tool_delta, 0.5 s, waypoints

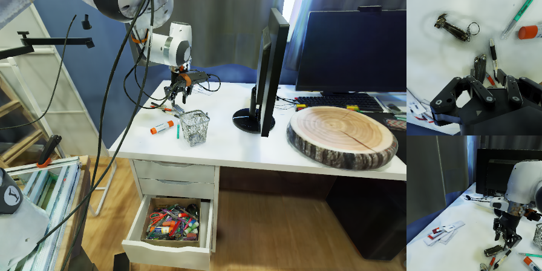R -120 442 892, -11 99 10, -81 -3 -58, 55. Camera 500, 0 58 82, 100 0 0

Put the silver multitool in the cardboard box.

R497487537503498497499
